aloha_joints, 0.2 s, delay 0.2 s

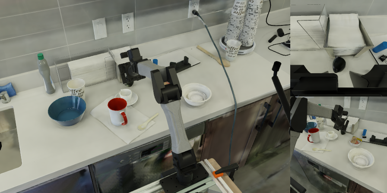R joints -2 128 107 -20 -1 0, 587 -23 49, 75 -2 -66, -3 -100 -1, 73. Camera -475 401 921, 68 -33 -65, -44 -90 -1
[-0.042, 2.233, 1.861, -0.345, -0.012, -0.001, 0.99]

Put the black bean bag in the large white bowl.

[-0.041, 2.318, 1.938, -0.282, -0.008, -0.003, 0.99]
